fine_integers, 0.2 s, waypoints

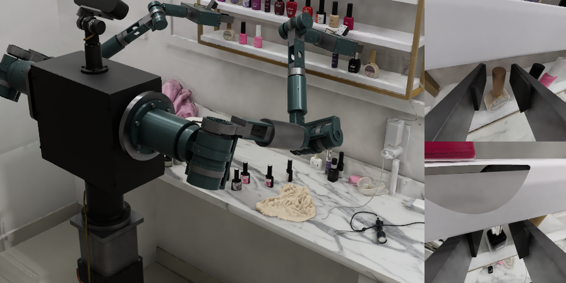R 817 -275 472, 91 -25 -32, -27 -96 -1, 30. L 815 234 471, 91 -33 -24, -34 -94 1, 30. Base. Head 0 37. Camera -887 -1242 1061, 67 61 -43, 67 -74 0
81688,-27514,47198,24142,-3339,17335,3028,81504,23425,47079,22843,-3963,17775,2969,0,0,0,0,6502

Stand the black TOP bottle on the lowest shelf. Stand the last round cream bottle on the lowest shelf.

81688,-27514,47198,24162,-3336,17316,2889,81485,23310,47037,22835,-3979,17764,2950,-1,0,-3,0,6485
